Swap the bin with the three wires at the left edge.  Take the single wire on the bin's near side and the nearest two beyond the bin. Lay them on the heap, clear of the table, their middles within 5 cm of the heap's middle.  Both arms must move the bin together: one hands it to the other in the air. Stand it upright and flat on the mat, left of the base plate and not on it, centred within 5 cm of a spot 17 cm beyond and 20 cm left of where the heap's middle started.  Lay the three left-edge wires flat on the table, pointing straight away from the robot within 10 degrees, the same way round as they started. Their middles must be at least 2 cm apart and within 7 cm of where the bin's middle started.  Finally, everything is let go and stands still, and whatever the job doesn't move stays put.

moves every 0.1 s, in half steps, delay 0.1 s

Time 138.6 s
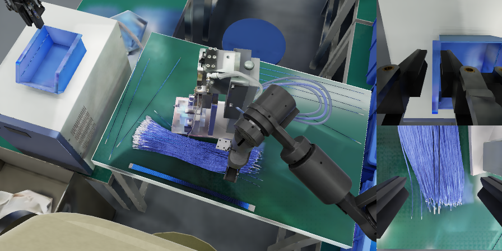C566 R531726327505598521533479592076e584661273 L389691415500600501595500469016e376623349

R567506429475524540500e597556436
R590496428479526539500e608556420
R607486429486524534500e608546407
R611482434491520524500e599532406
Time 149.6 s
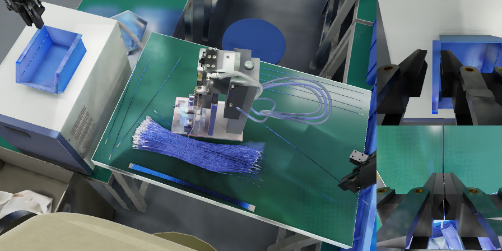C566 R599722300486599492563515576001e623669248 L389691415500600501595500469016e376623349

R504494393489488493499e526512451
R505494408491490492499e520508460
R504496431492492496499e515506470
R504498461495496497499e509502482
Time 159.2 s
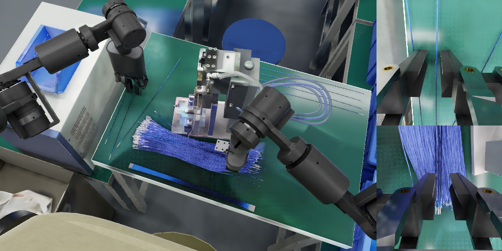C566 R530726328509597523531475592016e582659276 L454737387498600502596503472016e404655341

hold
hold
L500502500
L499504498
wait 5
L500500500500500500484
L500502500500500500484
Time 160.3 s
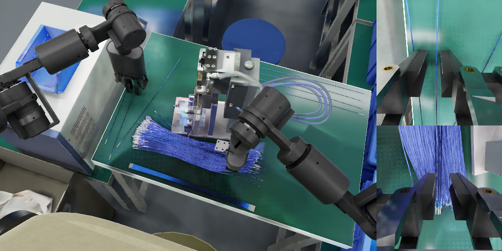C566 R530726328509597523531475592016e582659276 L455737387498600502596502471008e404656341

L500502500500500500492
hold
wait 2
L500488500
L500476500
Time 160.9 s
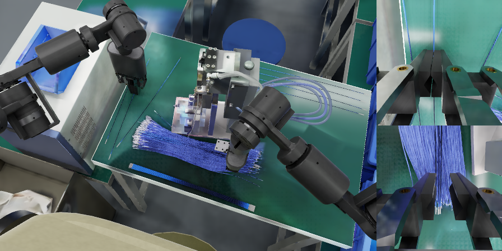C566 R530726328509597523531475592016e582659276 L455737387498600502596503471001e404655341

L498472501497500499499
L500476500
L500478500
L500474500499500498499
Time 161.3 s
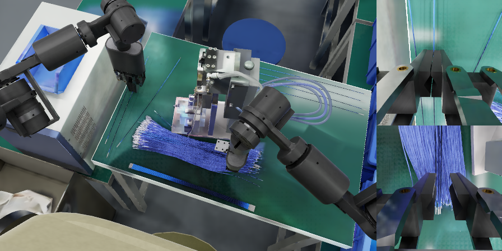C566 R530726328509597523531475592016e582659276 L454732387498600501596502471001e404654342

L501472502
L501482502
L500492500
hold
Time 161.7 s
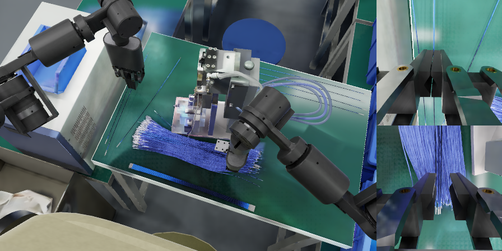C566 R530726328509597523531475592016e582659276 L454728387499600501596501471001e403652343

hold
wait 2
L501500497500498500499e496504499
L504500494500496500499e497504499
L511500488500492500499e501506497
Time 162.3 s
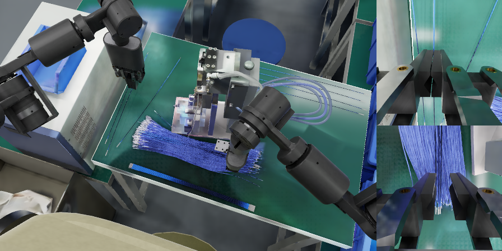C566 R530726328509597523531475592016e582659276 L455728387499600501596501472001e403652343

L515500480500488500499e503508497
L519498475500486500499e505508496
L522498470500482500499e507508496
L526498464500480500499e511510494
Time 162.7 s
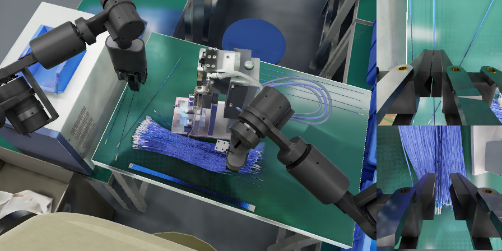C566 R530726328509597523531475592016e582659276 L458727383499600502599501485001e404654342

L528498459501478502499e515510493
L529496454501474502499e516510492
L530496450500474500499e514510491
L531496448498474501499e516512491
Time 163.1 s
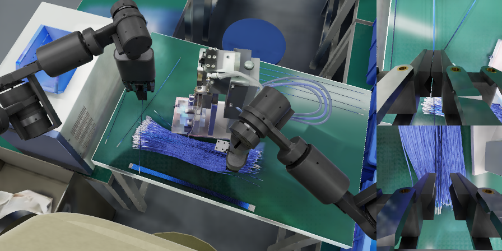C566 R530726328509597523531475592016e582659276 L464726373498600502600502504001e407656340

L530494446499472503499e518510490
L530492444501470502499e516512491
L527494442502470499499e513514489
L525494441502470499499e513514489
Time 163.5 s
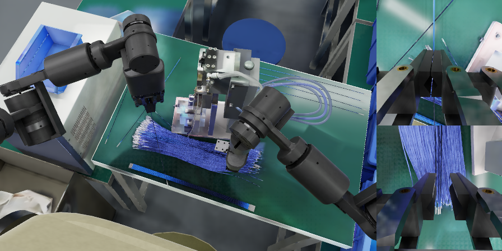C566 R530726328509597523531475592016e582659276 L471725361497600501596502528001e410658338

L523492442500472500499e515512489
L521492442500472500499e517512488
L519492443500472500499e515512489
L518492446500474500499e515510489
